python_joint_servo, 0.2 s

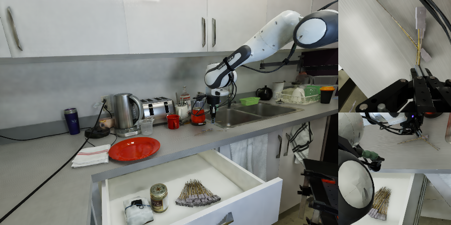R joints -7 32 -16 -94 12 125 133, 642 -246 64, 2 1 -100, 34 -94 0, 2. Camera 368 707 383, 51 -83 -24, -86 -51 -7
arm.servo_j([-0.128, 0.559, -0.286, -1.633, 0.203, 2.185, 2.314])
arm.gripper.move(0.002)

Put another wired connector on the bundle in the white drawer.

arm.servo_j([-0.114, 0.521, -0.300, -1.657, 0.177, 2.154, 2.330])
arm.gripper.move(0.000)
